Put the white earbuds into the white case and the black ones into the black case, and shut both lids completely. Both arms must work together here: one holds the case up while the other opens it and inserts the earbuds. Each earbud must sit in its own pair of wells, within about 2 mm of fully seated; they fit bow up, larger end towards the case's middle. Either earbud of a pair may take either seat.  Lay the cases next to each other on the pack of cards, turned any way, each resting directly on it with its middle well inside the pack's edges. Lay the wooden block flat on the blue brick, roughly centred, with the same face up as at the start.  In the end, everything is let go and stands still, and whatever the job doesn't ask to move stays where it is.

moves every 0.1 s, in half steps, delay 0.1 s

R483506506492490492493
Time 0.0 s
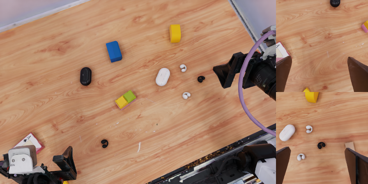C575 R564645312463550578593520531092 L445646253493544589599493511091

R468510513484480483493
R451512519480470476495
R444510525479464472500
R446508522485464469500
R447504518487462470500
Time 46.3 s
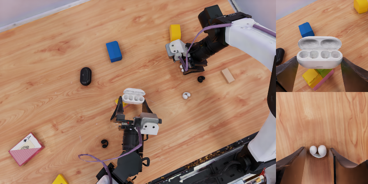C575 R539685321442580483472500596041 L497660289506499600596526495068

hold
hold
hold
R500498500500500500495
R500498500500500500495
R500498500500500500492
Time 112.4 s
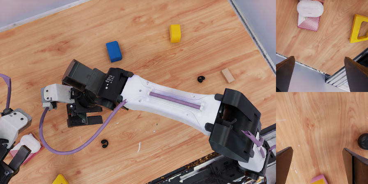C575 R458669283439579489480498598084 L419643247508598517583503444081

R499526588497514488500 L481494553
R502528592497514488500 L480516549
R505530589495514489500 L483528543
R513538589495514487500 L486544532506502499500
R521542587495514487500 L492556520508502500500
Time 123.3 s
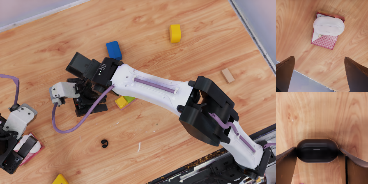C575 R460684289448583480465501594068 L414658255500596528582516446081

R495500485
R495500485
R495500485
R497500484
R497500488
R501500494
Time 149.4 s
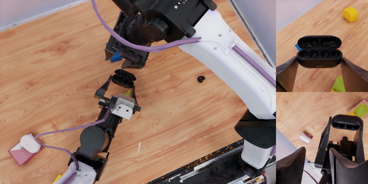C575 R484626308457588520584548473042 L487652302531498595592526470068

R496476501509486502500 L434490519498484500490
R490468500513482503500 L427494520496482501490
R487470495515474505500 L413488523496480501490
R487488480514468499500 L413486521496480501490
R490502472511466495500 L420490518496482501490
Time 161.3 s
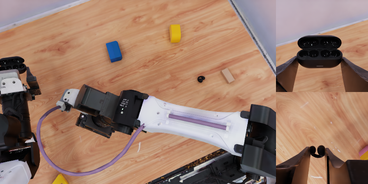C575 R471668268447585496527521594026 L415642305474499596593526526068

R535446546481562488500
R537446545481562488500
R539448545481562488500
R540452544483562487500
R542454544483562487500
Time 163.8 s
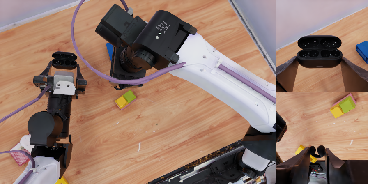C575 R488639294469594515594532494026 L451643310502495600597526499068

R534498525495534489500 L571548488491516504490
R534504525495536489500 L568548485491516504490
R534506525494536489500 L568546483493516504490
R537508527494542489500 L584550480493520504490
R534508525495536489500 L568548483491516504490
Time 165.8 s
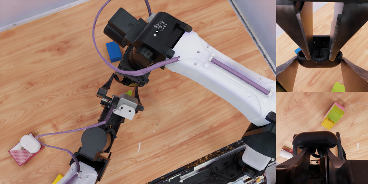C575 R493648300481597517589525462026 L493650301535495593591526467068

R500486498 L510538490493504506490
R500490500 L504538491493502506490
R500494500 L504538491493502506490
L504538491491502506490
L504538491491502506490
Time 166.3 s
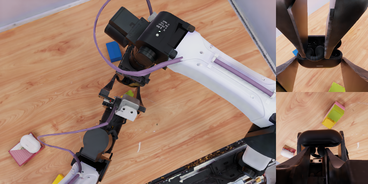C575 R493646300480596518589525462026 L494650300536495593590526466068

L502536491491502506490
L501526496495502505490
L502514498
L502504500
hold
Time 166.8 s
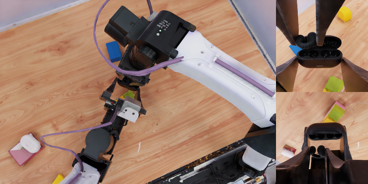C575 R493646300480596518589526462026 L494655299537499593590527465068

hold
hold
hold
R497512503496498501500
R495520507
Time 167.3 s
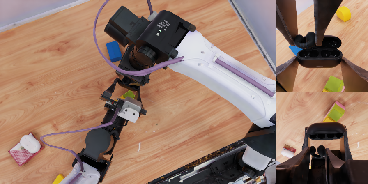C575 R493646300480596518589526462026 L494655299538499593589527464068

R494526510494498501500
R492532508494498501500
R492538508494498501500
R491544506
R493546504495498497500
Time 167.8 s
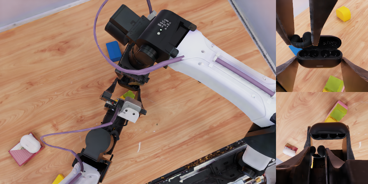C575 R492646300477596518588528462026 L495655299538499593589527464068

R495546503495498497500
R495546503495498497500
R497546503495498495500
R498542502495498495500
R498538502495498495500
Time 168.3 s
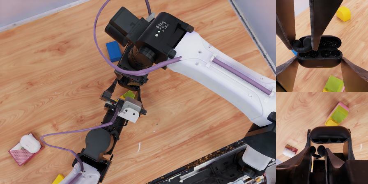C575 R491648301477596518588528463026 L495655299538499593589527464068

R498538502495498495500
R498538500495498495500
R498538500495498495500
R500534500495498495500
R500522500
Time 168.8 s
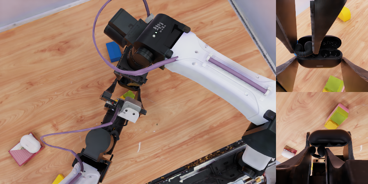C575 R491651301478596517589526463026 L495655299538499593589527464068

R500506500
L500496500
L500496500
hold
L498496500
L500496500
L500496500
L500496500
L500496500
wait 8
R504498501
R507496503
R506496501
R504496501
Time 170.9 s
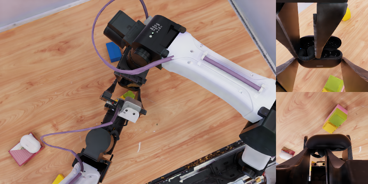C575 R491653301479597515589525463026 L495655299538500593589527464068

R504496499
R504496499
R504496499
R504496499
R504496499
R504496499
R502496500
R502496500
R502496500
R502496500
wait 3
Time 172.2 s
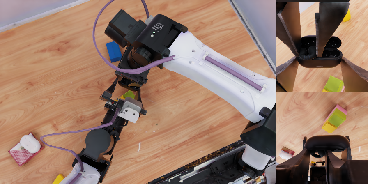C575 R491652301479597515589526463026 L495655299538499593589527464068

hold
hold
R500500500500500500514
R500500500500500500505
hold
R497500503500500502495
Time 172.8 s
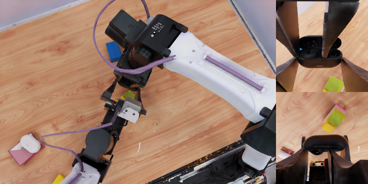C575 R492652301479597515589525463033 L495655299538499593589527464068

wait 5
R500492502
R502484502
R502472491502496502500
R502458481506490501500
R500458484507490503500
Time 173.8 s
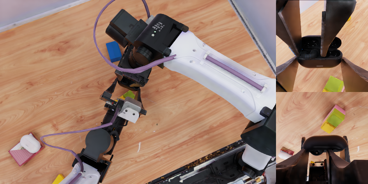C575 R493652301480597514590524463031 L495655299538499593589527464068

R500462490507494503500
R496470493505496503500
R494478493
R493482495
R491482496
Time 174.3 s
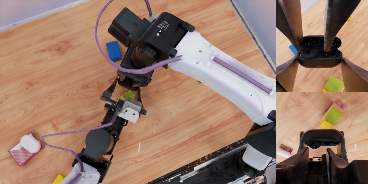C575 R494649300479597515590525465031 L495655299538499593589527464068

R491484496
R495492495
R499498496
hold
hold
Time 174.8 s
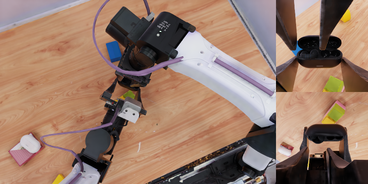C575 R493647299478596516590527466031 L495655299538499593589527464068

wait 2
R494498491500498500495
R490496482502498500495
R489496480502498500492
R488504484500498500492
R492508493500502500492
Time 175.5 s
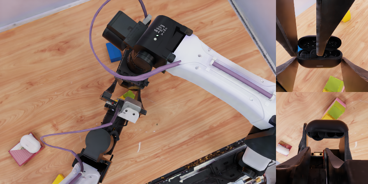C575 R491647297478596516591526469023 L495655299538499593589527464068

R496512499500504500492
R494518499500504500492
R492524500498504500493
R490530502498504500494
R494528501498504500495
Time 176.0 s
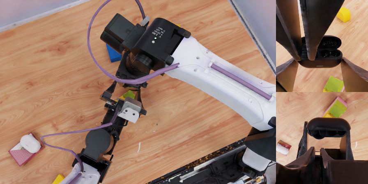C575 R491647297478596517592526470010 L495655299538499593589527464068

R494526501
R496522501
R496518501
R496518499
R498518498
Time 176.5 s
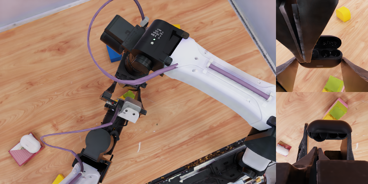C575 R490649297478596517592527470003 L495655299538499593589527464068

R498516498
R498510498
R496504501
hold
hold
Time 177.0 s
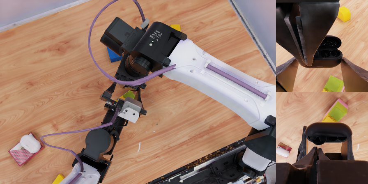C575 R490650297478596517591527468003 L495655299538499593589527464068

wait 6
R499506496
R498510492496500499500
R499512494
R499514494
R500514500
R500514502
R502514508
R505514511
R506512517
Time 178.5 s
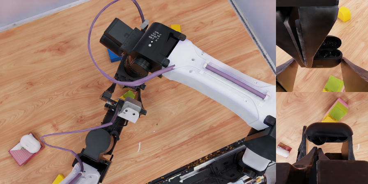C575 R490651297478596517591526468003 L495655299538499593589527464068

R507508521
R506508519
R507504521
R507502523
R507502523
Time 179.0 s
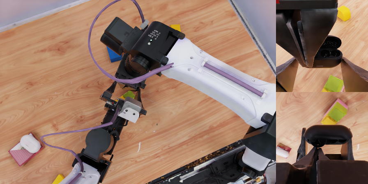C575 R490652297478596515591526468003 L495655299538500593589527464068

R507502523
R507502523 L500496500
R507500521 L500496500
R507500521 L500496500
R507500523 L500496500
